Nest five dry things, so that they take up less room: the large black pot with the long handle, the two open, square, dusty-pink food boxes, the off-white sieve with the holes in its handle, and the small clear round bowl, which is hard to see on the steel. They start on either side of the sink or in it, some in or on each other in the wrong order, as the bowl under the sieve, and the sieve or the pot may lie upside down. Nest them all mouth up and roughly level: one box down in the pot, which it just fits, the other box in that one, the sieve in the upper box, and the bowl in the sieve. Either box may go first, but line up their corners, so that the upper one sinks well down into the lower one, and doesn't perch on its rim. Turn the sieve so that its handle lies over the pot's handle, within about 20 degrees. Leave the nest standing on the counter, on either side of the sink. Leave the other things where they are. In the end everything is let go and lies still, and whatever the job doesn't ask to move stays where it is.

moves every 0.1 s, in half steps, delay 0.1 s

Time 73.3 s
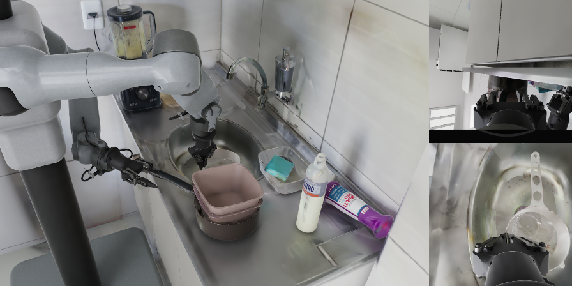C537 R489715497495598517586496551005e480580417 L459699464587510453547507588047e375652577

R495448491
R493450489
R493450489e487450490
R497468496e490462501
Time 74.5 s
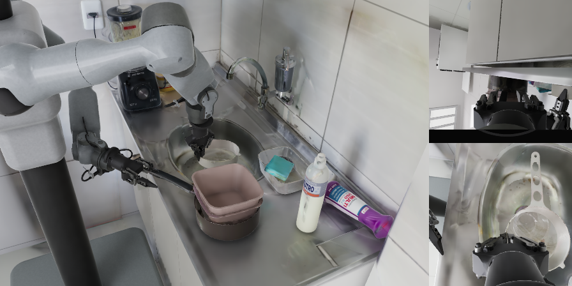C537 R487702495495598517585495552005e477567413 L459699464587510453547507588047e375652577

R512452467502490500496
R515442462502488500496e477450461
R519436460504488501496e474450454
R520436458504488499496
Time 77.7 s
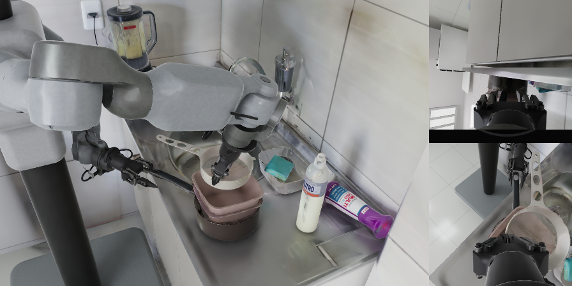C537 R500667428473593524539488591005e449563360 L459699464587510453547507588047e375652577

R504502484
R504502486
R503502490
R503502494
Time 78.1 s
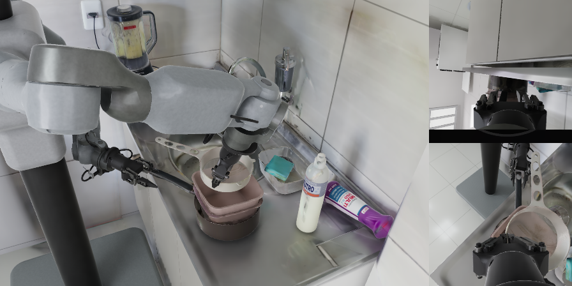C537 R500668426473593524538488592005e449564359 L459699464587510453547507588047e375652577

R503502494
R503502494
R503502494
R501502496
hold
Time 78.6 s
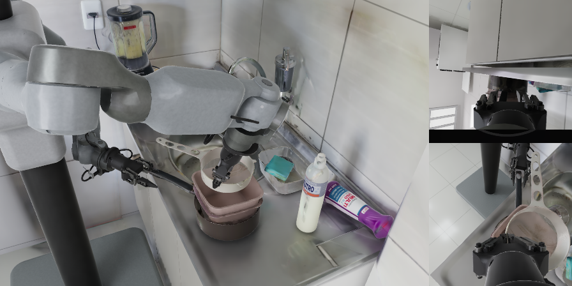C537 R500668425473593523538488592005e449564359 L459699464587510453547507588047e375652577

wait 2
R502516498504496501496
R506532497508494501496
R507552495508498501496
R504558497506498501496
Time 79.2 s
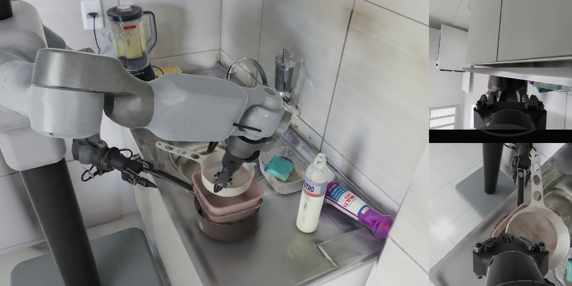C537 R501671425472593525536486592005e450565359 L459699464587510453547507588047e375652577

R498542498
R498534500e506528497
R499530504e505530495
R497530504
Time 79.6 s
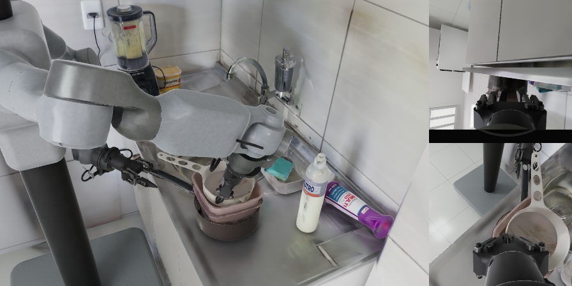C537 R502681424472592527535484592005e452570360 L459699464587510453547507588047e375652577

R500526502
R500518502
R499514504
R500512502e501518494
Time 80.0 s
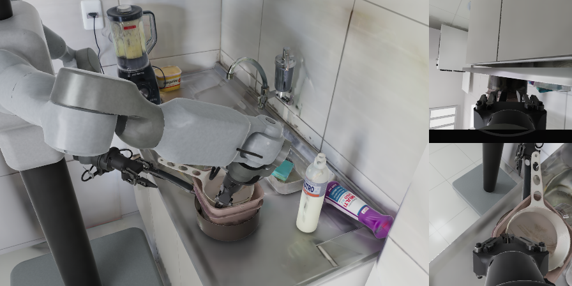C537 R501685424472592528535483592005e453573360 L459699464587510453547507588047e375652577

R498514500e499522494
R496516499
R494518497
R495520495
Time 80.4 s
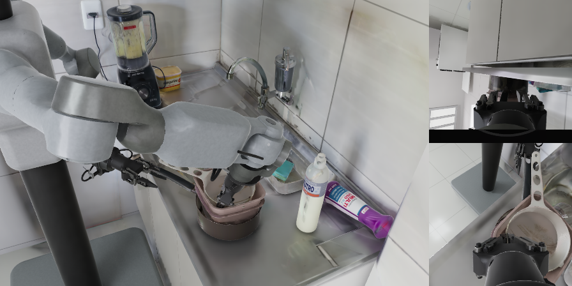C537 R502686425473592528535482592005e453575359 L459699464587510453547507588047e375652577

R493518493
R493516493e499512496
R491514491e499512496
R491514491
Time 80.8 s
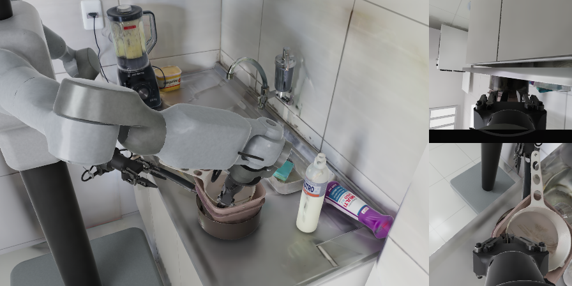C537 R503687426473592529534481592005e453576359 L459699464587510453547507588047e375652577

R491512491
R491512491
R491512491
R491512491
R491512491
R491512491
R491512491
R491512491
R491512491
R491512491
R491512491496500501514
R491512491496500501508
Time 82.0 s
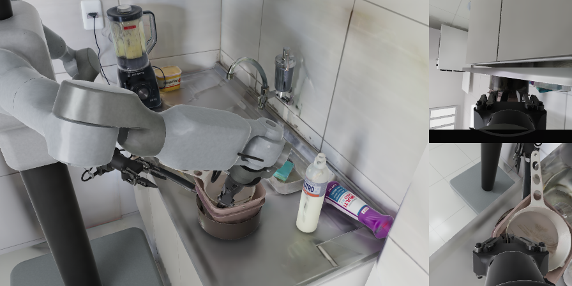C537 R503687425473592529535482592006e453577359 L459699464587510453547507588047e375652577

R493510493
R494506497
R494506497
R496506497
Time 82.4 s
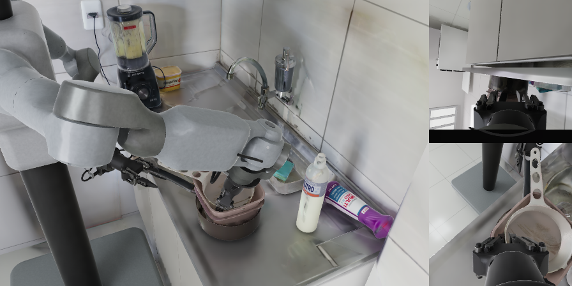C537 R502688424472592528535483592012e453577359 L459699464587510453547507588047e375652577

R496504497
R496504497
R496504497
R496504497
R496504497
R496504499
R498504500
R498504498
R498502498
R498502498
R498502498
R498502498
R498502498
R498498502
R499492504
R501474504
R503458504
R505442509e482498483
R503434508e478498481
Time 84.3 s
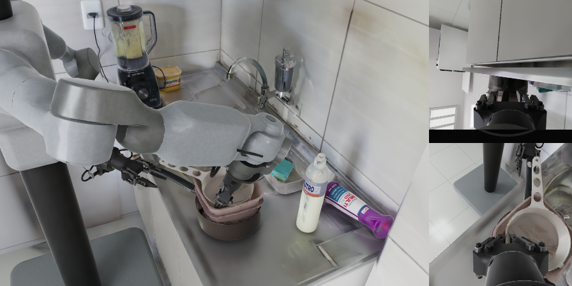C537 R501683424471592526535485592012e452576358 L459699464587510453547507588047e375652577

R503446537503504492500
R504462561500506486500
R496470574500504484500
R496472578498502484500
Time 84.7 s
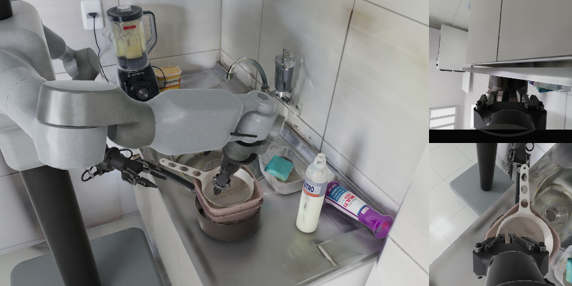C537 R501675431478594526539484591012e450575356 L459699464587510453547507588047e375652577

R494474578498502486500e513470520
R493474580498502486500
R494482572496502485500
R494488572496502485500
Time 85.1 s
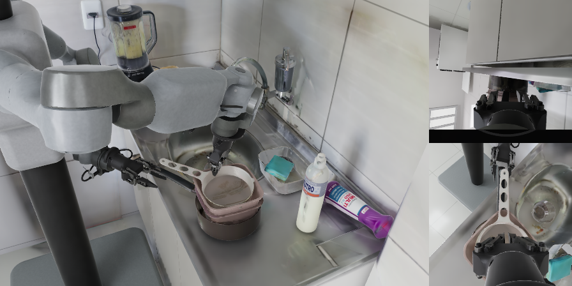C537 R501672445488596524541482589012e452570360 L459699464587510453547507588047e375652577

R495496570498500488500
R493504568498500488500
R492516561495502489500
R490522561497500490500
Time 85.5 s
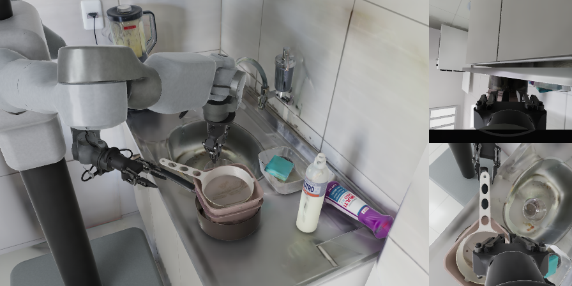C537 R501672458499597522543481588012e457566367 L459699464587510453547507588047e375652577

R492532557497500492500
R491538553497500492500
R491546551497498492505
R489552549497498494505
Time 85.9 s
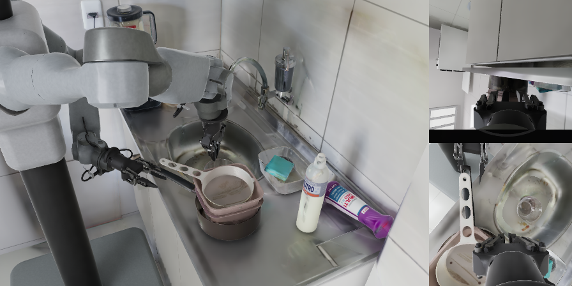C537 R500679468506598520544479588012e464564377 L459699464587510453547507588047e375652577

R492558547497500494500
R494558548497500494500
R494558548497500494500
R495558550499500494500
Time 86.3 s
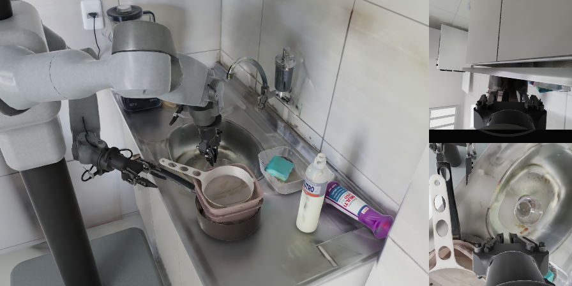C537 R500690475511598518544479587016e470566387 L459699464587510453547507588047e375652577

R493558550499500494500
R496558548497500494500
R493558550499500494500
R493558552499500492500
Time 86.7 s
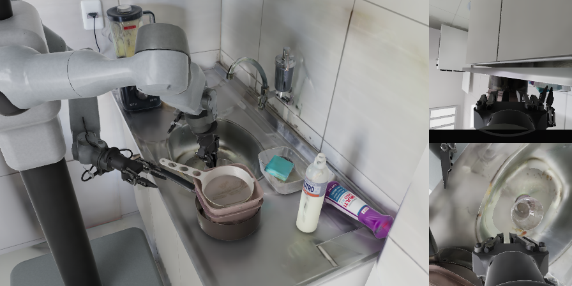C537 R500701484516597516544478587016e476572399 L459699464587510453547507588047e375652577

R492554545499500494500
R492546543499500496500
R497536536
R497518526
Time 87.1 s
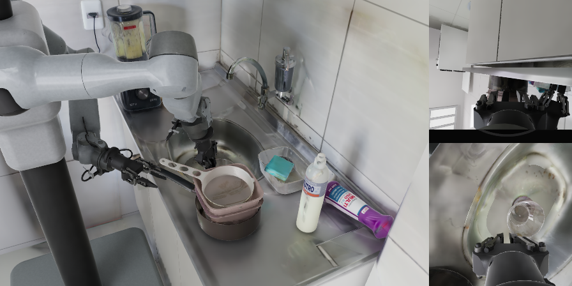C537 R499713492522597515544477587016e480580412 L459699464587510453547507588047e375652577

R499512520501500496505
R501514520501502496505
R495516522
R499510520500500498500
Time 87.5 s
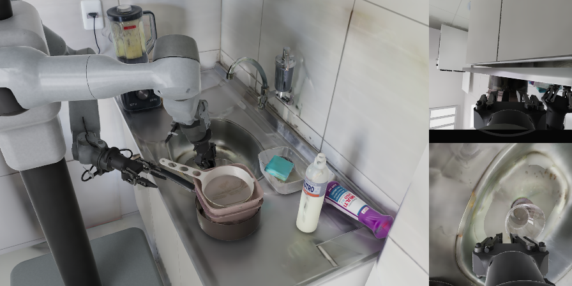C537 R499717495523596514544477587020e480583416 L459699464587510453547507588047e375652577

R502506516e501498526
R500506516e501494524
R502504512
R504502515501500496500
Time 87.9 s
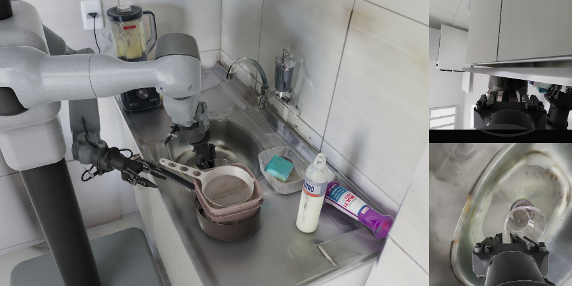C537 R498720497524596513544477587021e481584420 L459699464587510453547507588047e375652577

R502504514
R498504512
R501500510
R501496508
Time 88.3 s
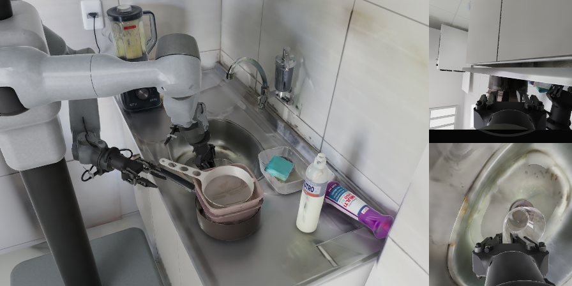C537 R499721498525596513544477587021e481585422 L459699464587510453547507588047e375652577

R501496508
R501496508
R501496508
R501496506
R501498504
hold
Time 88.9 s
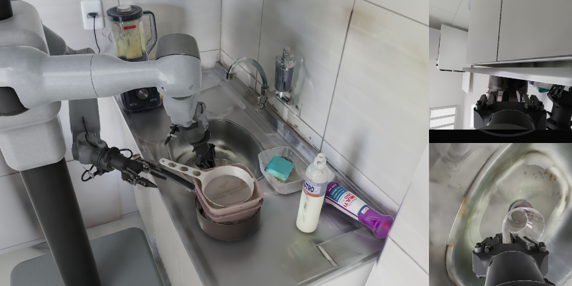C537 R499721499525596514544476587021e481586422 L459699464587510453547507588047e375652577

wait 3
R499514496509500495500
R497528492516500488500
R486544484509500493500
R485546488504500501500
R498534500
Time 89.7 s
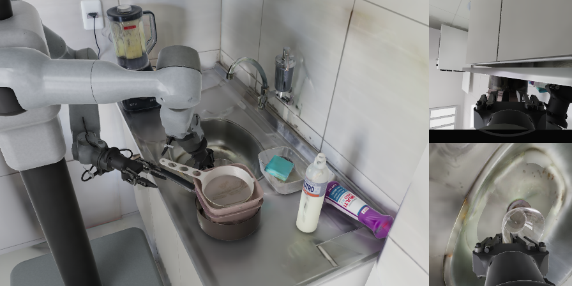C537 R499726499531593521542466584021e481590419 L459699464587510453547507588047e375652577

R502520498e500504514
R502516502e499498520
R502516502
R504514503
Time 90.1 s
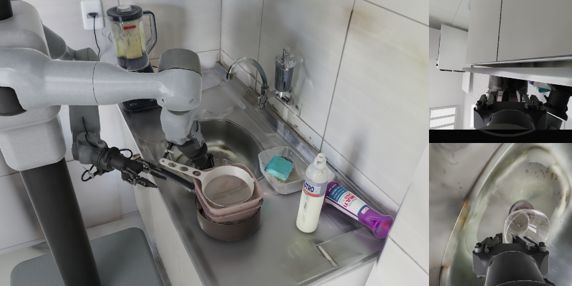C537 R499730499531593522542466584021e481592421 L459699464587510453547507588047e375652577

R498514500
R498514500
R500514502
R500514502e499498520
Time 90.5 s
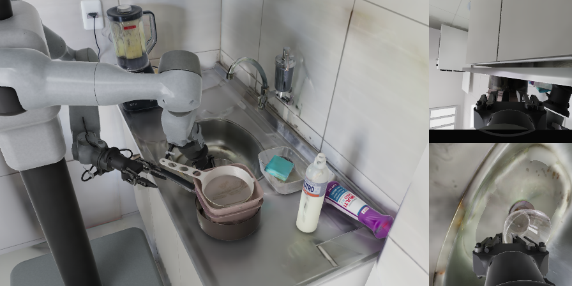C537 R500732500531592522542466584021e481594423 L459699464587510453547507588047e375652577

R500512502e499496522
R500506498500498498479
R502500498500500498479
R501502496498500500489
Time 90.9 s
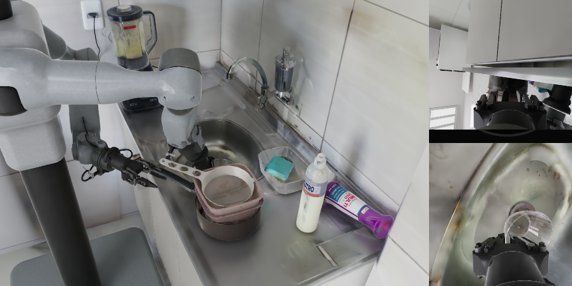C537 R500734501531592523542465584008e481594426 L459699464587510453547507588047e375652577

R496502497
hold
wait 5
R499486494
R499472492
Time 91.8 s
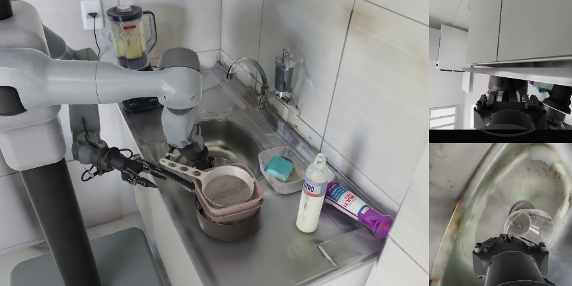C537 R499734500531593522542466584004e481593425 L459699464587510453547507588047e375652577

R505452493
R507440491
R506436489
R506436489e494438483
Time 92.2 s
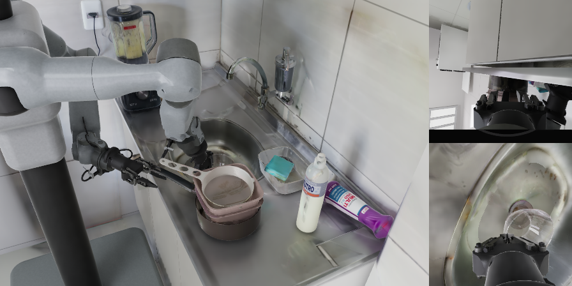C537 R499725498531593521542467585004e481586422 L459699464587510453547507588047e375652577

R506436489e492436487
R509434491
R506458499
R506482501
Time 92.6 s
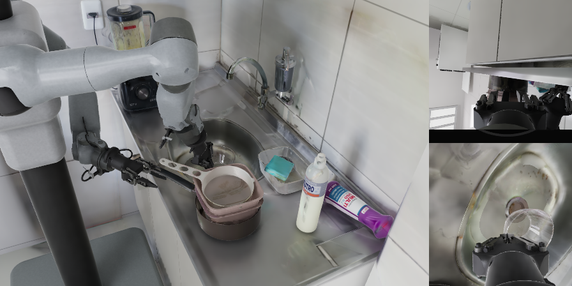C537 R499715495531593521542467585004e480576419 L459699464587510453547507588047e375652577

R502496502
R502498502
R502496502
R502496502
R502498502
R502498502
R502498502
hold
R499484496502504500497
R497468490502506500497
R494448485502508502497
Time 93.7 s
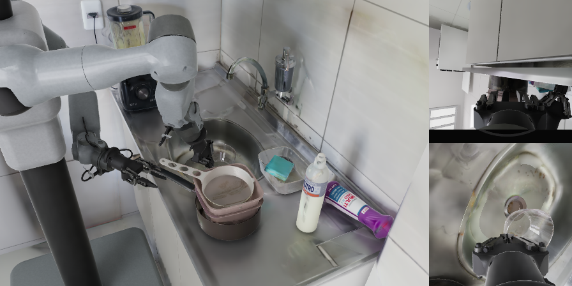C537 R499711494531592522543466583004e479573416 L459699464587510453547507588047e375652577

R491438479502512502497e483446476
R493432479502512502497e481440475
R493432477500510502497
R495432477502512502497
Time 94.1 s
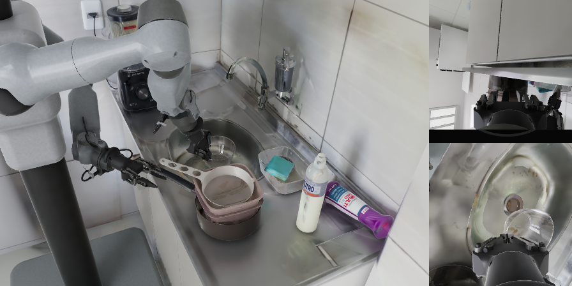C537 R497699490531593520551466579004e476564411 L459699464587510453547507588047e375652577

R493432479504512503497
R493432479502512500497e469436476
R493432477502512500497e464428485
R495430477500510500497
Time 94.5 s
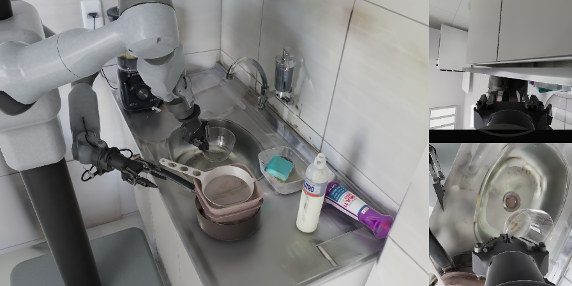C537 R495686485530594518559467573004e471555404 L459699464587510453547507588047e375652577

R495430477502510502497
R493432477502512502497
R495432477502512500497e450434483
R492432481504512501497e443426492
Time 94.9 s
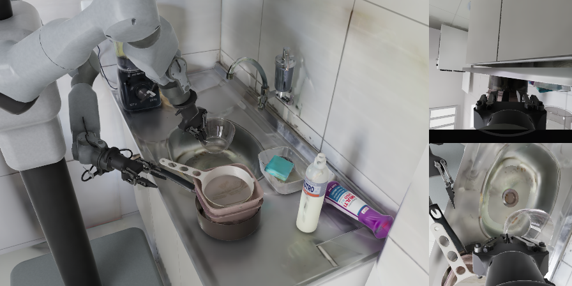C537 R492673480530594516566468568004e463544397 L459699464587510453547507588047e375652577

R499430476500512498497
R497430477500510500497
R493432477502510502497e438446482
R495436475502514500497e433442489
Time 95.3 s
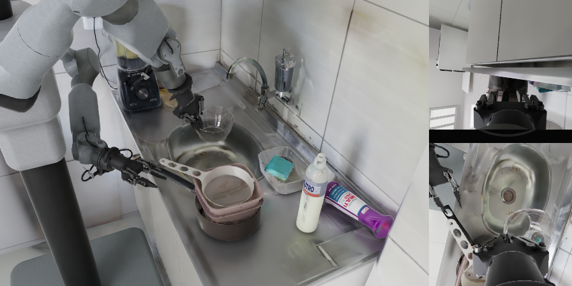C537 R491662476530594514571468563004e454534394 L459699464587510453547507588047e375652577

R500438470500514498497
R500450470500514500497
R500460468502516502497e443462492
R501472464502518502497e441458504
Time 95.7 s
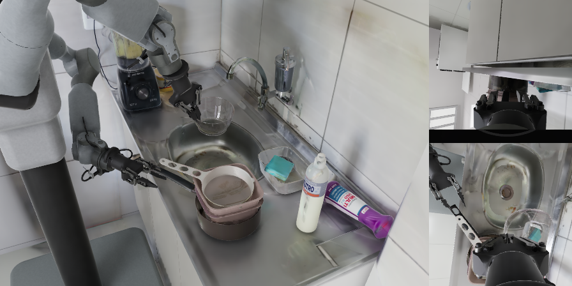C537 R489649470529595513579469553004e442526390 L459699464587510453547507588047e375652577

R510476457500520498497
R508490455500522498497
R506500454502524500497e465478505
R506512452502524502497e467474518
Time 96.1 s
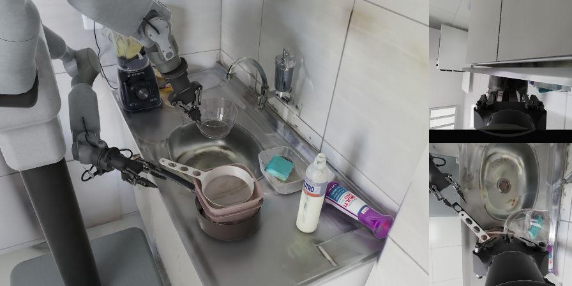C537 R490646462530595510586468540004e434521388 L459699464587510453547507588047e375652577

R516516442498526500497
R514528441500528500497
R512536443502528500497e498492518
R507540446502526502497e495484534
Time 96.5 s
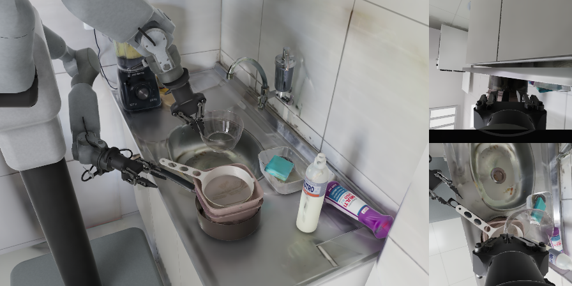C537 R492649453532594505591467525004e431519389 L459699464587510453547507588047e375652577

R509532447496522501497
R508526459498518502497
R503516478500510500497e495484538
R502514482500508500497e489478551
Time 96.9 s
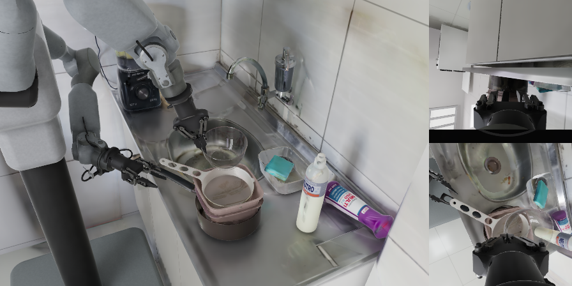C537 R494655444532595501594468509004e432518392 L459699464587510453547507588047e375652577

R506512473496510499497
R505514474498510502497
R504512482500506500497e498492530
R506508487500506500497e495488536
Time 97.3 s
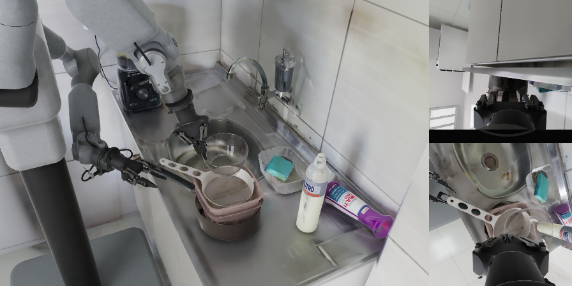C537 R494658440531595500595469502004e431515399 L459699464587510453547507588047e375652577

R504506482496506499497
R504508486
R504508488500504500497
R504508488500506500497
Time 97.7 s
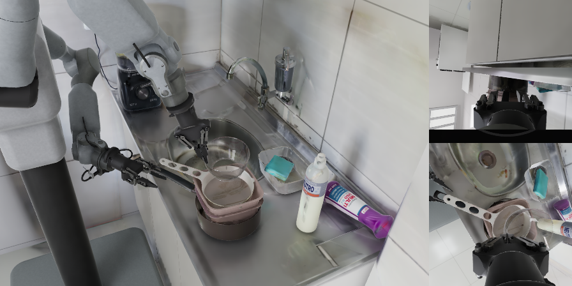C537 R494659438532595498595468500004e431514403 L459699464587510453547507588047e375652577

R503506492e500498512
R503502494e498496512
R503500496
hold
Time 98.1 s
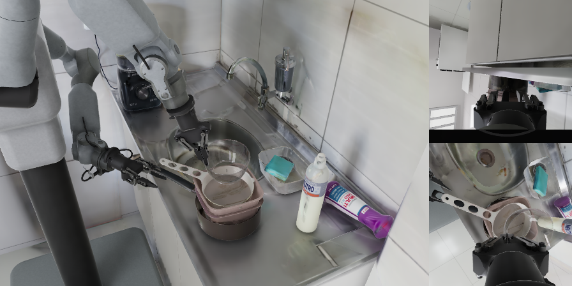C537 R495660437532595497595468497004e431514404 L459699464587510453547507588047e375652577

hold
R504514497
R508526497
R504542497
R503546496498500502497
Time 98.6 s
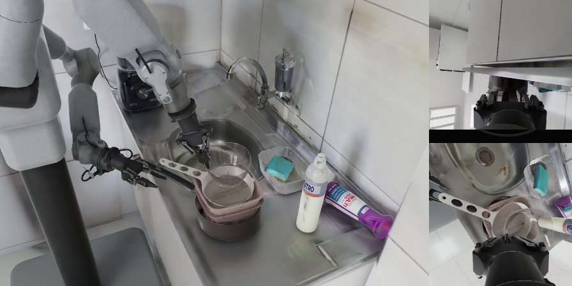C537 R496663437532595497595468497004e434515405 L459699464587510453547507588047e375652577

R498538498
R500530502
R500528502
R498526500
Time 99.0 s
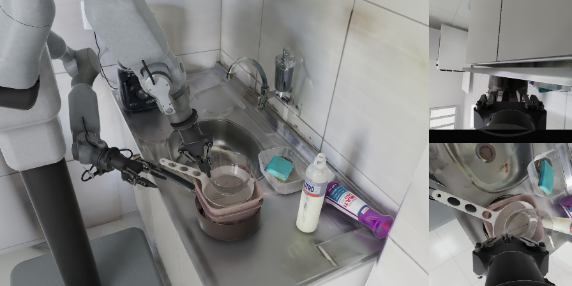C537 R496670436532595496595468498004e441519407 L459699464587510453547507588047e375652577

R498520500
R500514502
R500512502
R500512502
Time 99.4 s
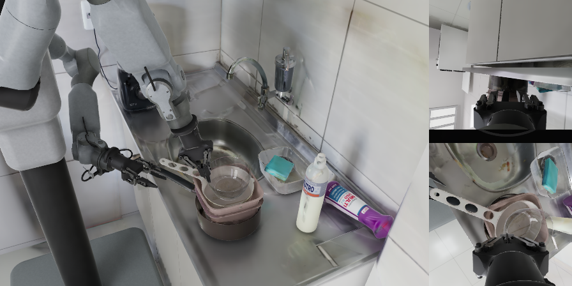C537 R496674436531595496595469498004e444521408 L459699464587510453547507588047e375652577

R500512502
R502512502
R502510502
R500506502
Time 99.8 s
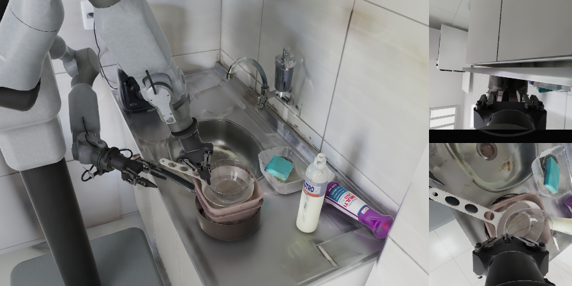C537 R496676436531595496595468498004e446522408 L459699464587510453547507588047e375652577

R498504500
R496504499
R496504499
R496504499
R498502500
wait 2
R498502500500500500514
R498502500500500500513
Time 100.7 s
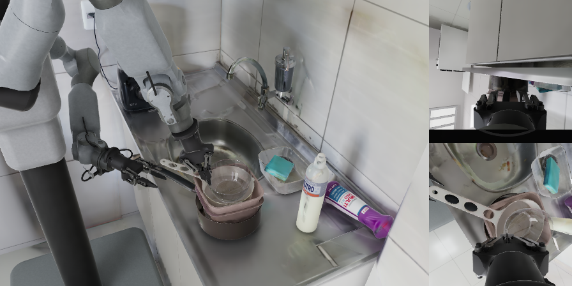C537 R496676436532595496595468498005e447523408 L459699464587510453547507588047e375652577

R500500500500500500510
hold
hold
hold
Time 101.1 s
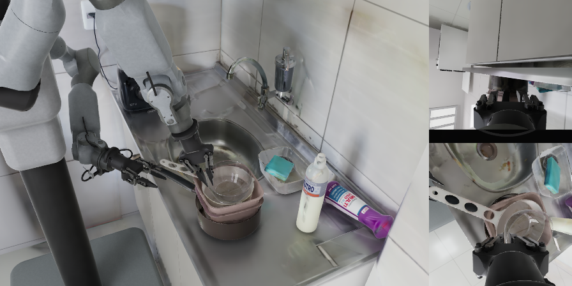C537 R496677436531595496595469498015e446523408 L459699464587510453547507588047e375652577

hold
R494482499
R488466500
R488446502500500500505
R490434503500500498505
R505428505501500496523
